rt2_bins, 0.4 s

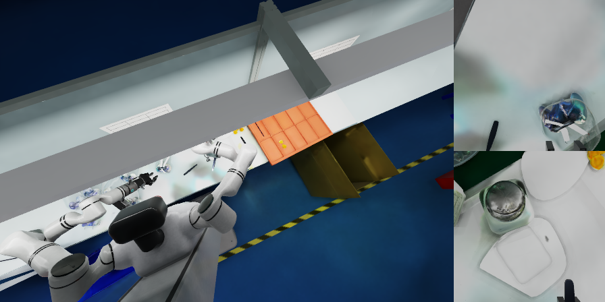R 269 -306 81, -4 -13 -99, -55 -83 13, 11. L 292 79 133, 30 -44 -85, 82 57 0, 29. Camera 49 -291 1020, 23 -10 -97, -39 -92 0

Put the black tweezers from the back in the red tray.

0 113 41 130 116 135 165 255 128 128 128 128 128 128 136
